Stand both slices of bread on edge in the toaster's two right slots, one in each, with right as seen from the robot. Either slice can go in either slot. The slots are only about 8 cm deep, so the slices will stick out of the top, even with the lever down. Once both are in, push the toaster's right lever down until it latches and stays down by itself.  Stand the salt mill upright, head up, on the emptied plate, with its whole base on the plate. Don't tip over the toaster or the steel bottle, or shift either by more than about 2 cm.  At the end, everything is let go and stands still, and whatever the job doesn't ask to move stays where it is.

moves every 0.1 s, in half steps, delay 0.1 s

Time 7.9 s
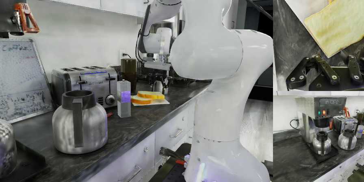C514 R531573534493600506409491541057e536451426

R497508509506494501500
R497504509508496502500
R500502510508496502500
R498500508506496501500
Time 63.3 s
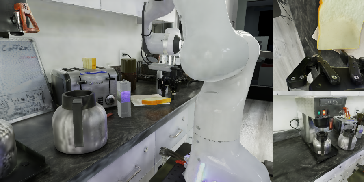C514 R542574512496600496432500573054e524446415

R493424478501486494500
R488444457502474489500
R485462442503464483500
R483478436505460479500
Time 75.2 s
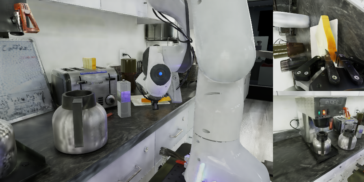C514 R521571493500550587506586450016e529433392

R505504497
R503504498
R503504498
R503504498
R503504498
R502490496
R503478493
R502464492
R498452489
R493436493
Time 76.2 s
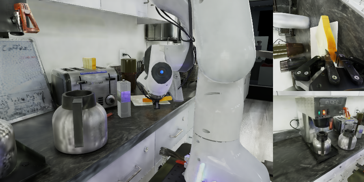C514 R522569492501551586508586449016e533432391

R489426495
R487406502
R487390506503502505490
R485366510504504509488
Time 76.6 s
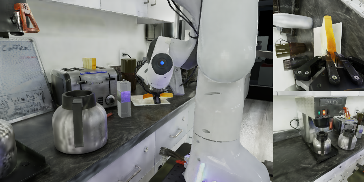C514 R522561490501552585509585448013e551429385

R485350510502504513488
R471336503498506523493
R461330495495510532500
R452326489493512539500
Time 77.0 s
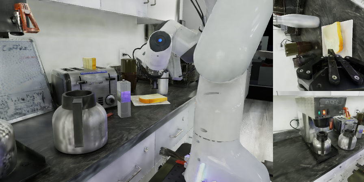C514 R518543490499556583500583444000e571429376

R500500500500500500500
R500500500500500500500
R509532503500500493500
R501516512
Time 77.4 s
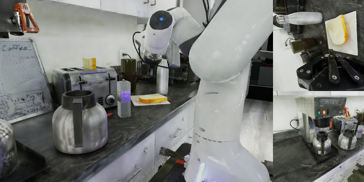C514 R516537487496558581495581441000e580432368

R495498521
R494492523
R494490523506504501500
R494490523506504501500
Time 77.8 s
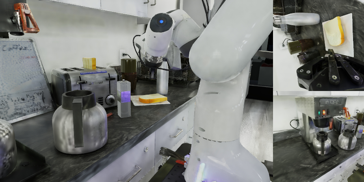C514 R517539486496559581496581441000e579431369

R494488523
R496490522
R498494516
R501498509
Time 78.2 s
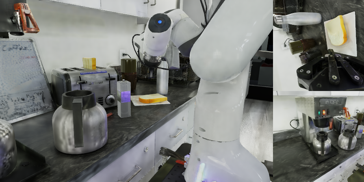C514 R516538489496557582495582442000e578431370

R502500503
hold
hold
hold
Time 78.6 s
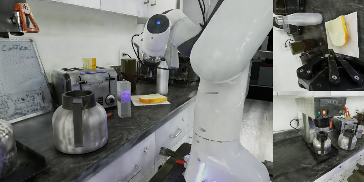C514 R516538490497557582495582443000e577431371

hold
R503502515490510507514
R504508531483522514505
R503512547475530520508
R498518554470532520500
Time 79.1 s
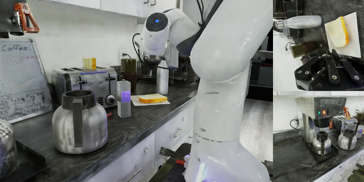C514 R517537492501559580487580441009e575430372

R494522559469532519509
R494524562469532519500
R492524563470532520508
R493522565471532522505
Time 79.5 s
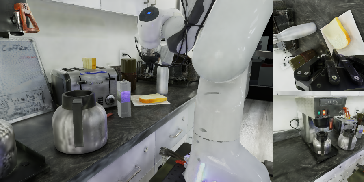C514 R518540500508572569464567435016e565428379

R494520567471532522509
R494518569471532522505
R494516569474530522509
R493516572476530521505
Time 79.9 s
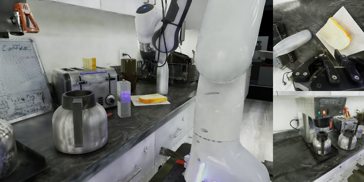C514 R518543508511584554444550434025e553428386

R496514573477530520510
R497514574477532520505
R498514576476534518509
R500516575475534517500
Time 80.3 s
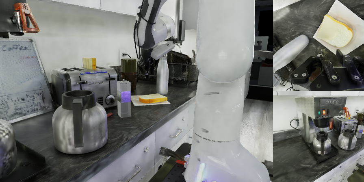C514 R518545516508591540427533440035e540431392

R503518575475534517510
R504518574475534520505
R505514557482522512505
R504514555483520514505
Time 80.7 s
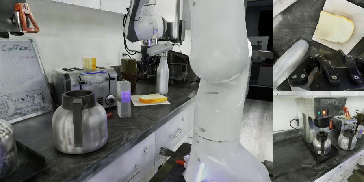C514 R518546523507596529416521449044e531435398

R500514550483520514505
R499514549484520516500
R501510540489514512500
R500512536491510511505
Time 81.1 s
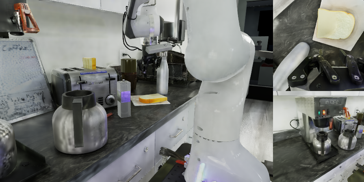C514 R519547529504598520410512459049e527439405

R498512533491510511505
R497512531489510512500
R498510533489512512500
R499512534491512511500
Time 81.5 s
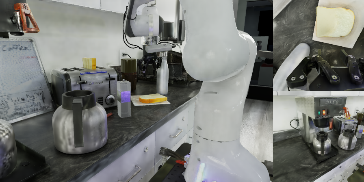C514 R519548531502599516408508463054e525442409

R498512533491512511500
R499512527494508509500
R497510521496506508500
R497508517498504508500
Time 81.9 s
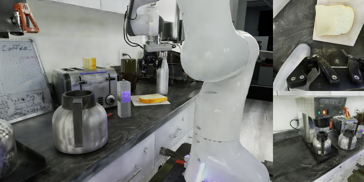C514 R519549534500599512406505466054e524444413

R495508513498504508500
R495506511498504508500
R497506509498504508500
R500506510499502506500
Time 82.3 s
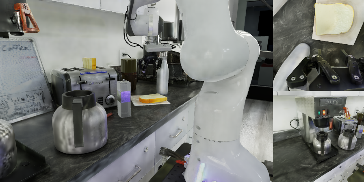C514 R518549534499599511406503467054e524445414

R502504506
R499504503
hold
hold
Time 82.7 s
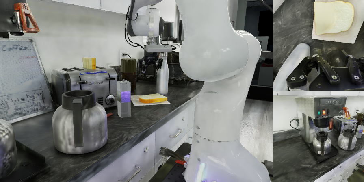C514 R519550535497599511405501468054e525446415

hold
hold
hold
R498528494498498497500
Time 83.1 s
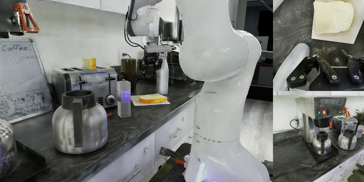C514 R518550535497599511405501467054e524446415

R495558489498496494500
R495568489497496492500
R495582489497496492500
R497580495500498493500
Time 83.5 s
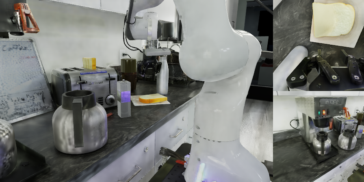C514 R517556534499600508406502466054e523448417

R498570497503498493500
R501560502504498495500
R504550502
R505540504
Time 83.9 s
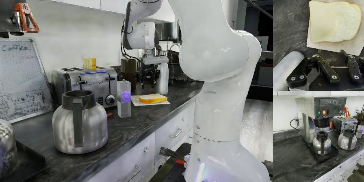C514 R516566533502600506407504464054e519452420

R506532506
R506522506
R503518505
R502518503
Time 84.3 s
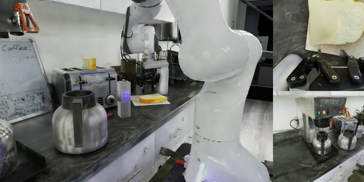C514 R517571533503600506407505464054e519454421

R502520503
R502522503
R502522503
R502516503
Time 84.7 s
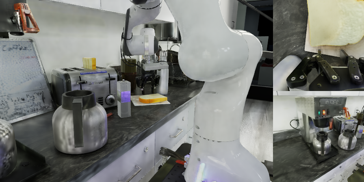C514 R517574533503600506407505464054e518455422

R502510503
R503504505
R503502505
R503502501
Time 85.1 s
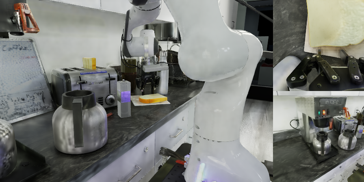C514 R517575534503600507407505464054e518456423

R503502498
R501500494
R501498494
R499496496
